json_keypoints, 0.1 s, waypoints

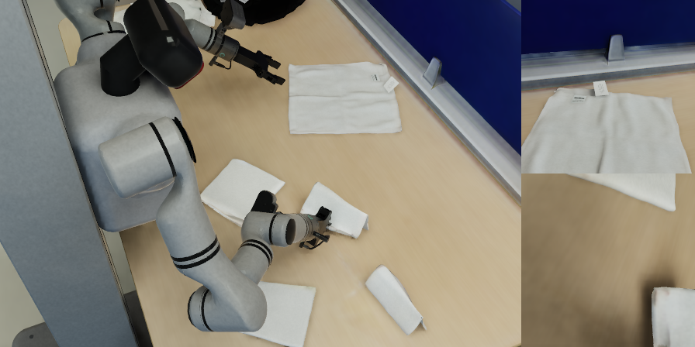R 367 -102 29, 58 38 -72, 60 40 69, 9. L 424 327 143, 80 -21 -56, -24 -97 2, 64. Camera -70 -785 1082, 25 62 -74, 93 -37 0
{"right": {"points": [296.7, -147.8, 115.6, 357.8, -108.1, 19.2, 375.2, -96.6, 39.4]}, "left": {"points": [328.4, 352.0, 210.1, 414.3, 285.8, 143.7, 434.6, 367.5, 141.9]}}

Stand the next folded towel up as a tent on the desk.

{"right": {"points": [296.2, -147.7, 114.9, 353.2, -110.5, 13.9, 378.7, -93.9, 43.3]}}
